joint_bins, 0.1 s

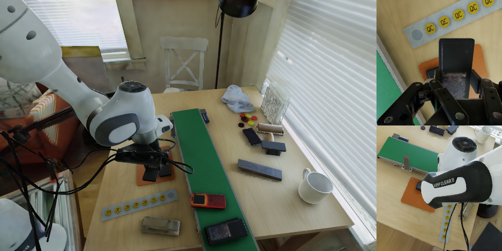R joints -1 3 9 -157 -3 160 -38, 394 60 100, 0 0 -100, -77 64 0, 50. Camera 303 -359 679, 38 63 -68, 85 -53 -2

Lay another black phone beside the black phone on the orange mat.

131 131 129 129 127 130 128 88
